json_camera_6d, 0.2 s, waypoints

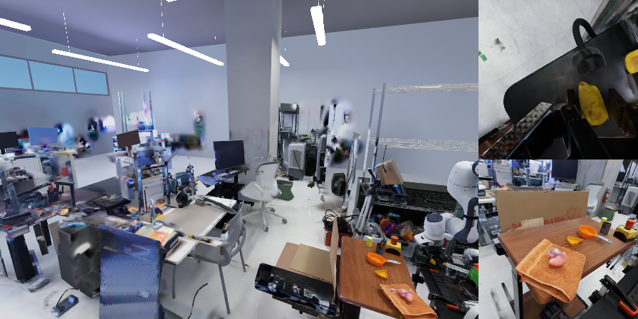R 1182 617 1353, 31 87 38, 55 16 -82, 37. Camera 888, 0 -98 -22
{"arm": {"position": [1.182, 0.617, 1.353], "rotation": [0.775, -0.463, 0.431, 0.552, 0.163, -0.818], "gripper": 0.037}}

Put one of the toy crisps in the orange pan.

{"arm": {"position": [1.181, 0.619, 1.352], "rotation": [0.775, -0.463, 0.431, 0.552, 0.164, -0.817], "gripper": 0.037}}
